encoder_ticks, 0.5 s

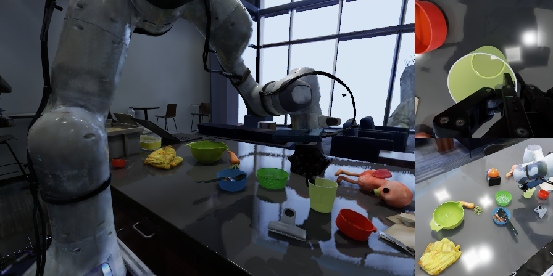R joints -17 18 -10 -116 -6 137 -12, 537 -294 73, -2 -15 -99, 17 97 -15, 4. Camera -110 -447 345, 73 65 -21, 67 -75 -2
1856,2256,1936,732,1976,3609,1912,4

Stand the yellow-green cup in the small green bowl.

1875,2188,1952,763,1965,3504,1940,0
